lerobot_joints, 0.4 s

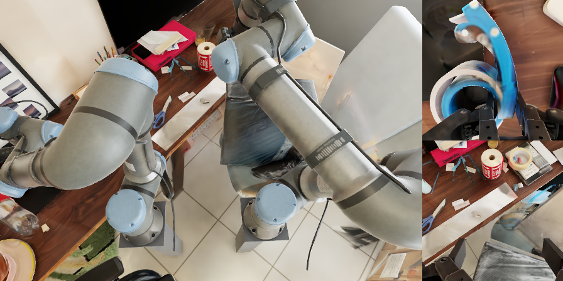R joints -58 -68 -105 -71 81 16, 459 -139 426, 46 10 -88, 22 -97 1, 88. L joints -15 -82 -134 -54 90 33, 218 533 97, 0 0 -100, 66 -75 0, 27. Camera -191 -34 971, 49 -1 -87, -4 -100 -1
{"right_j1.pos": -57.6, "right_j2.pos": -67.8, "right_j3.pos": -105.0, "right_j4.pos": -70.5, "right_j5.pos": 81.2, "right_j6.pos": 16.3, "right_grip.pos": 100, "left_j1.pos": -14.9, "left_j2.pos": -82.0, "left_j3.pos": -134.3, "left_j4.pos": -53.7, "left_j5.pos": 90.2, "left_j6.pos": 33.1, "left_grip.pos": 31}

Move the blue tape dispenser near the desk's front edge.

{"right_j1.pos": -57.6, "right_j2.pos": -67.8, "right_j3.pos": -105.0, "right_j4.pos": -70.5, "right_j5.pos": 81.2, "right_j6.pos": 16.3, "right_grip.pos": 100, "left_j1.pos": -19.5, "left_j2.pos": -69.5, "left_j3.pos": -136.9, "left_j4.pos": -63.8, "left_j5.pos": 90.2, "left_j6.pos": 0.2, "left_grip.pos": 0}
